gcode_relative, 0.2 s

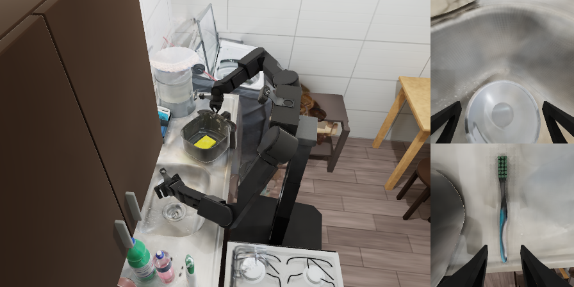R 495 -312 214, 4 0 -100, 1 -100 0, 39. L 652 199 94, 62 -46 -63, -59 -81 0, 99. Base. Camera 156 1113 1470, 16 -67 -73, -97 -24 0

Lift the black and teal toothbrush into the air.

T1 G91 G1 X-1.9 Y2.6 Z-28.2 A0.1 B0.6 C0.3 S39.8
T2 G91 G1 X0.0 Y0.0 Z0.0 A0.0 B0.0 C0.0 S99.7
